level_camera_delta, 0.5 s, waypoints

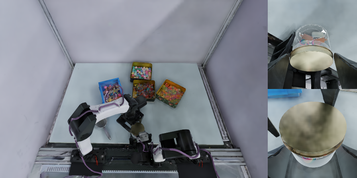R 22 927 294, -22 10 97, 98 1 22, 81. L 1 874 321, -1 100 -2, 66 2 75, 83. Camera 951, 0 83 56, 100 0 0

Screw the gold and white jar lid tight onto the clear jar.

R502504501499499497488 L508505504498554502481
